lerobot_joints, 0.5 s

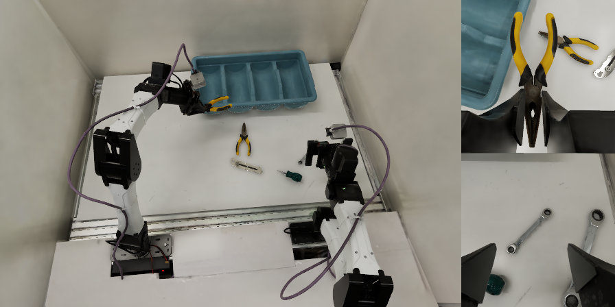R joints -9 30 19 -12 -3 -6, 252 -338 147, 92 -8 -39, -6 -100 7, 85. L joints -14 118 100 -34 49 40, 456 70 175, 20 -83 -52, -96 -26 5, 21. Camera -179 10 979, 47 -3 -88, -9 -100 -1
{"right_j1.pos": -9.0, "right_j2.pos": 30.0, "right_j3.pos": 18.7, "right_j4.pos": -11.9, "right_j5.pos": -3.2, "right_j6.pos": -5.8, "right_grip.pos": 100, "left_j1.pos": -14.4, "left_j2.pos": 117.7, "left_j3.pos": 100.3, "left_j4.pos": -34.3, "left_j5.pos": 49.1, "left_j6.pos": 40.2, "left_grip.pos": 25}

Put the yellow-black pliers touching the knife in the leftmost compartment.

{"right_j1.pos": -9.0, "right_j2.pos": 30.0, "right_j3.pos": 18.7, "right_j4.pos": -11.9, "right_j5.pos": -3.2, "right_j6.pos": -5.8, "right_grip.pos": 100, "left_j1.pos": -23.4, "left_j2.pos": 125.8, "left_j3.pos": 106.1, "left_j4.pos": -11.4, "left_j5.pos": 2.4, "left_j6.pos": 0.3, "left_grip.pos": 0}
